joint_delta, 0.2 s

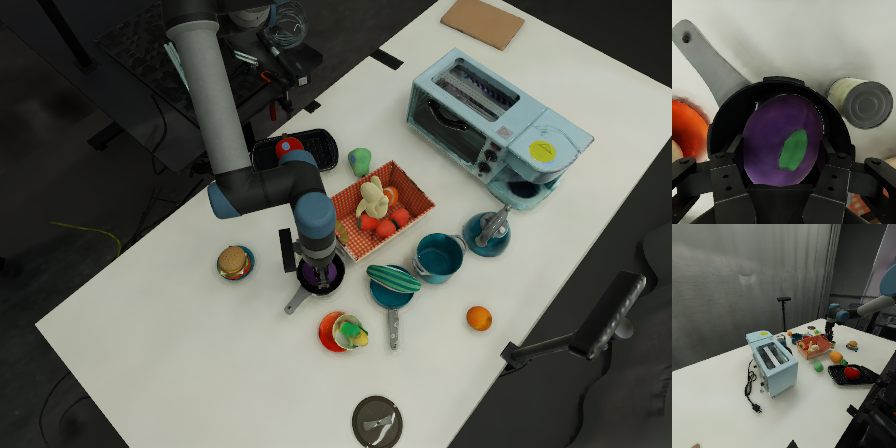R joints -211 -43 80 -127 -90 96, 687 -263 87, 0 0 -100, -79 61 0, 55. Camera 963 -518 1066, -30 34 -89, 75 67 0

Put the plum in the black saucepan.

R499500503497500499514
